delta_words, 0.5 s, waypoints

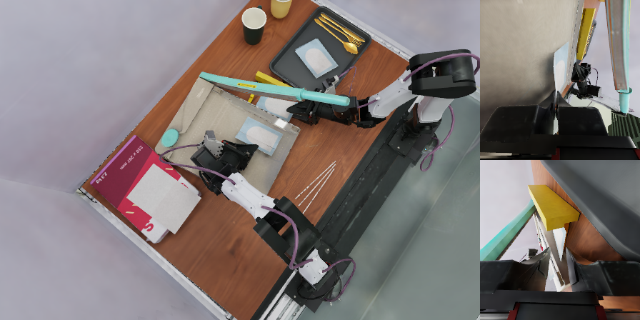R 186 920 390, -80 39 45, 38 92 -11, 35. L 41 892 250, 41 51 76, 24 -86 45, 1. Camera 954, 0 97 22, 100 0 0

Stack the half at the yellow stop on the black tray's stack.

R left 8 up 2 near 3 ccw 2 close 1 L right 1 up 1 away 1 tipaway 0 close 1
